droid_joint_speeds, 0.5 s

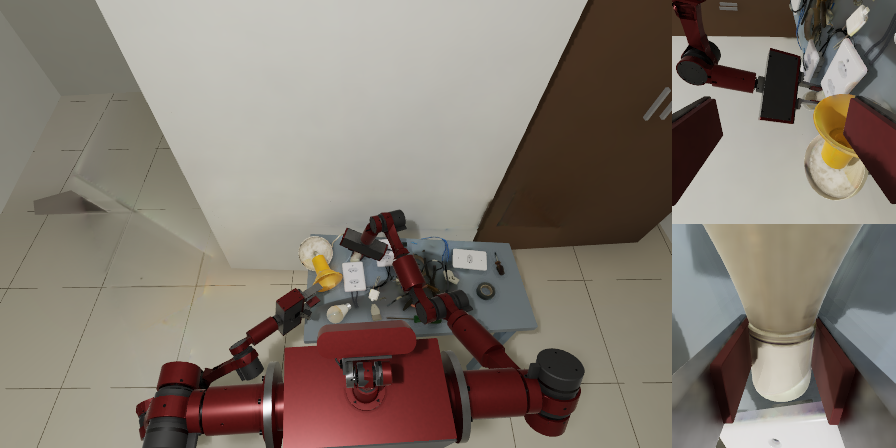R joints 152 -108 -91 -35 0 85 39, 607 -45 29, 18 17 -97, -37 -90 -23, 31. L joints -83 -62 156 -132 32 30 54, 387 108 178, 61 -77 -20, -12 16 -98, 71. Camera -166 41 1382, 56 -1 -83, -5 -100 -3

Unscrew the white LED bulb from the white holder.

[0.10, -0.01, 0.01, -0.14, 0.02, 0.25, -0.11, 1.00, 0.04, -0.04, -0.04, -0.02, -0.09, 0.00, 0.11, 0.24]
